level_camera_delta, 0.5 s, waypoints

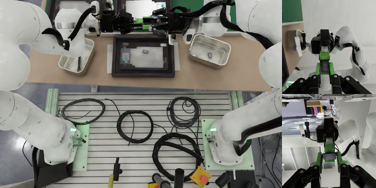R 18 768 563, -100 1 -1, 1 0 -100, 28. L -5 768 563, 100 0 1, 0 -100 1, 16. Camera 973, 0 95 31, 100 0 0

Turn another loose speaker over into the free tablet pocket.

R523513507513499483472 L453508492499501515511
